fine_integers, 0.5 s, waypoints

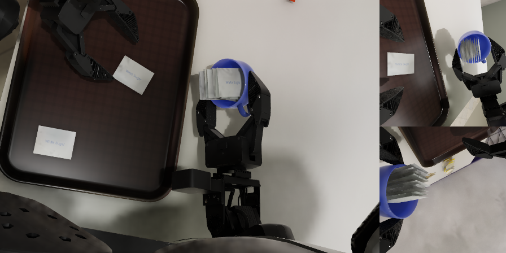R 373 -17 109, 97 22 -9, 18 -46 87, 85. L 359 162 54, -22 -79 -57, -96 27 0, 78. Camera 88 233 875, 22 -24 -94, 23 -93 29
37286,-1694,10946,15920,11811,16618,8453,35945,16178,5351,13770,-18064,7209,7823

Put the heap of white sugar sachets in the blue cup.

37275,-1679,10957,15910,11806,16625,7004,35831,15502,2851,14020,-18281,7099,6786
